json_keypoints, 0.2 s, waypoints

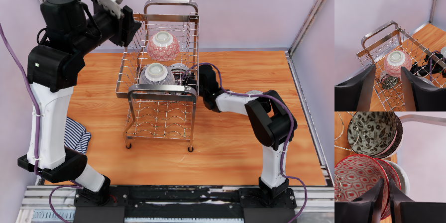R 459 28 144, 52 80 -29, 55 -5 83, 7. L 325 139 554, 81 -57 -12, -59 -78 -21, 42. Camera -189 30 962, 51 3 -86, 1 -100 -3
{"right": {"points": [396.3, -68.6, 179.2, 451.5, 28.2, 132.9, 466.2, 26.8, 155.2]}, "left": {"points": [227.4, 207.9, 568.8, 306.3, 114.6, 547.9, 342.8, 163.4, 560.9]}}

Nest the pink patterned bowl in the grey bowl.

{"right": {"points": [390.6, -68.7, 178.1, 451.1, 27.7, 138.6, 460.7, 26.8, 156.2]}, "left": {"points": [227.4, 207.9, 568.7, 306.4, 114.7, 547.9, 342.7, 163.1, 560.8]}}
